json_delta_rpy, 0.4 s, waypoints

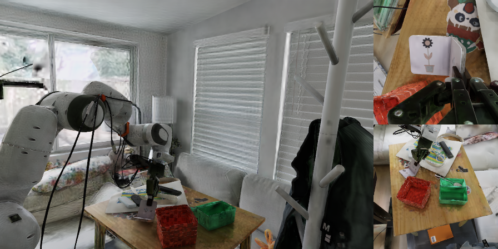R 484 103 54, -44 -37 -82, 63 52 -58, 6. Camera -9 -703 519, 63 76 -14, 77 -63 4

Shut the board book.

{"arm": {"position": {"x": -52.3, "y": -8.7, "z": 16.8}, "rotation": {"roll": 22.7, "pitch": -24.3, "yaw": 2.4}, "grip": 0.00}}
